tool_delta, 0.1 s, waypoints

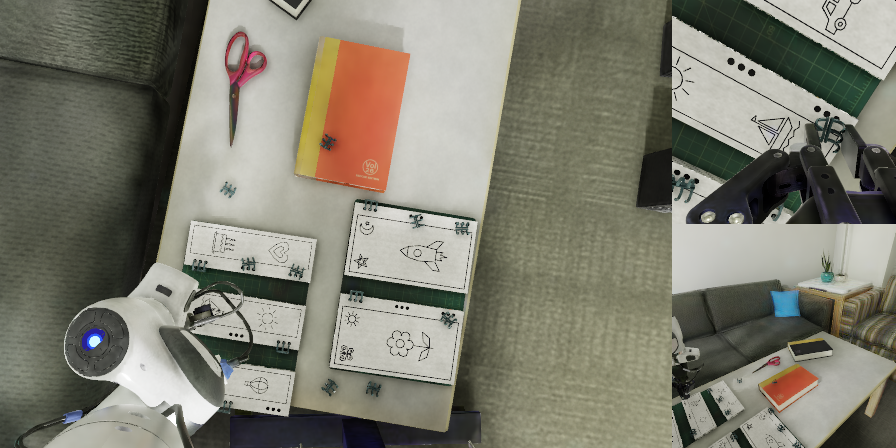R -204 911 -124, 3 99 -10, -95 0 -32, 23. Camera 965, 5 100 5, 100 -5 0

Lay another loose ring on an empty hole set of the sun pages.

R500501508500500500485
